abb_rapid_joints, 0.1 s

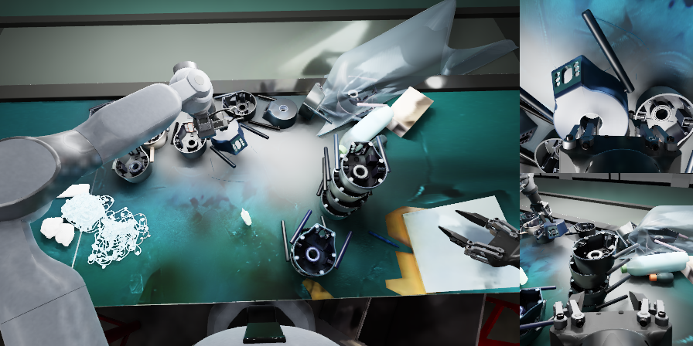R joints -131 42 112 111 53 -30 -69, 303 -447 287, 69 50 -52, 55 -83 -7, 67. L joints 134 66 -85 -68 7 -31 51, 663 145 138, 26 0 -97, -22 97 -6, 42. Camera 186 4 867, 40 -1 -92, -3 -100 0
T_ROB_R: MoveAbsJ [-131.0,42.0,111.7,111.1,53.0,-30.0,-69.4], vmax, fine, tool0;
T_ROB_R: g_MoveTo 67.2;
T_ROB_L: MoveAbsJ [134.2,66.0,-84.6,-67.6,6.7,-31.0,50.5], vmax, fine, tool0;
T_ROB_L: g_MoveTo 42.3;

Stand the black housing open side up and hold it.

T_ROB_R: MoveAbsJ [-133.1,42.6,112.8,119.6,58.8,-32.8,-64.9], vmax, fine, tool0;
T_ROB_R: g_MoveTo 48.5;
T_ROB_L: MoveAbsJ [131.7,61.3,-87.9,-66.2,-13.5,-35.3,60.2], vmax, fine, tool0;
T_ROB_L: g_MoveTo 0.0;
